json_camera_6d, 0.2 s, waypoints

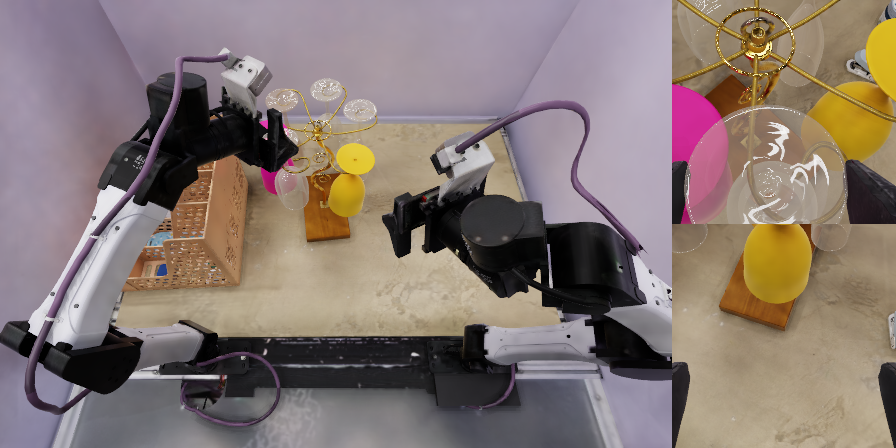R 119 -27 525, -42 -57 70, 90 -38 22, 86. L -105 -154 618, 62 -43 66, 77 50 -39, 69. Camera 859, 0 -48 -88
{"right": {"position": [0.119, -0.027, 0.525], "rotation": [-0.138, -0.726, -0.674, 0.899, -0.378, 0.223], "gripper": 0.086}, "left": {"position": [-0.105, -0.154, 0.618], "rotation": [0.165, -0.752, -0.638, 0.771, 0.502, -0.392], "gripper": 0.069}}

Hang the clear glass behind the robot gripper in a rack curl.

{"right": {"position": [0.119, -0.027, 0.526], "rotation": [-0.130, -0.731, -0.670, 0.902, -0.368, 0.226], "gripper": 0.087}, "left": {"position": [-0.093, -0.134, 0.611], "rotation": [0.189, -0.723, -0.664, 0.773, 0.527, -0.353], "gripper": 0.054}}
